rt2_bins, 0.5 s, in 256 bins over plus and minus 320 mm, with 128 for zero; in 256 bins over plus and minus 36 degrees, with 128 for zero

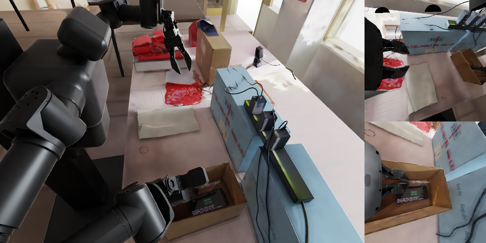R 340 -288 82, 48 33 -82, 11 -94 -31, 10. L 399 230 280, 30 -34 -89, -92 14 -37, 43. Camera 242 -593 788, 12 68 -72, 98 -17 0

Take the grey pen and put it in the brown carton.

0 129 128 116 128 127 128 254 128 128 128 128 128 128 152
